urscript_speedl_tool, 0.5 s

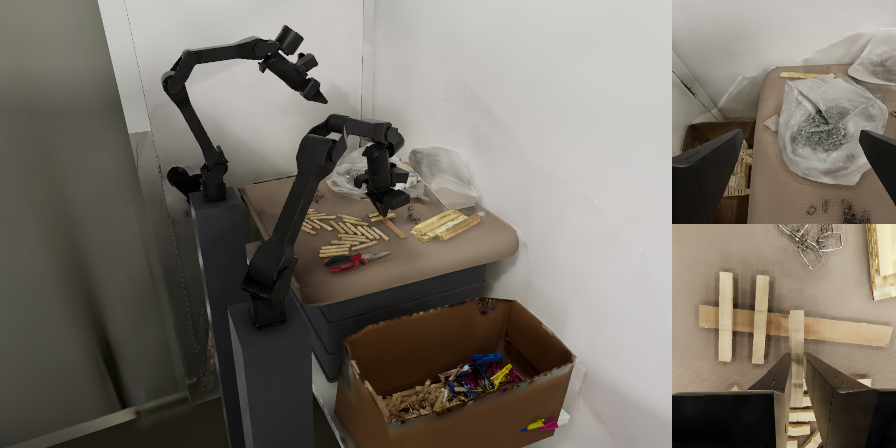R 135 590 1144, 15 99 8, 50 -1 -86, 6. L -50 348 1453, 71 64 30, 38 1 -92, 86. Camera 632, 0 48 88, 100 -1 0

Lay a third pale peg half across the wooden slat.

speedl(in_tool([0.026, 0.000, 0.041, -0.04, 0.00, 0.14]), a=5) # right
rq_move(255) # right
speedl(in_tool([0.000, 0.000, 0.000, 0.00, 0.00, 0.00]), a=5) # left
rq_move(0) # left
